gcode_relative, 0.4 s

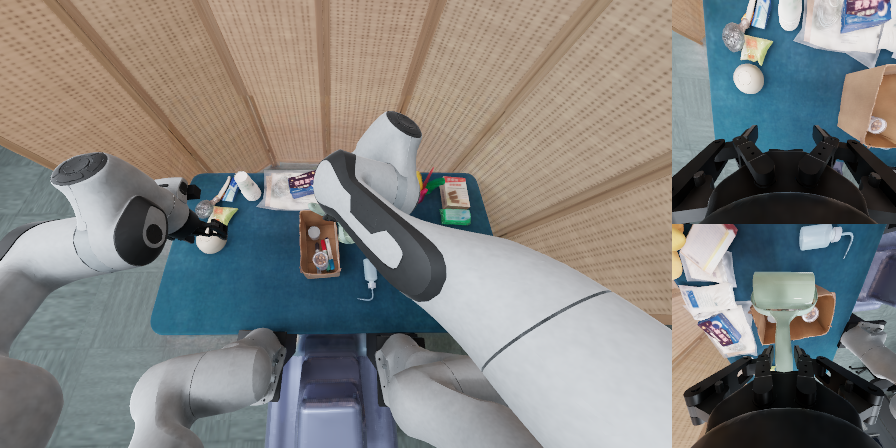R 416 25 312, -6 40 -92, -100 3 8, 33. L 322 367 290, 0 0 -100, 15 -99 0, 85. Camera 154 -3 865, 37 1 -93, 4 -100 1

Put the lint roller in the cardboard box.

T1 G91 G1 X-2.7 Y31.8 Z3.6 A3.8 B-1.6 C3.2 S0.0
T2 G91 G1 X0.0 Y0.0 Z0.0 A0.0 B0.0 C0.0 S84.7
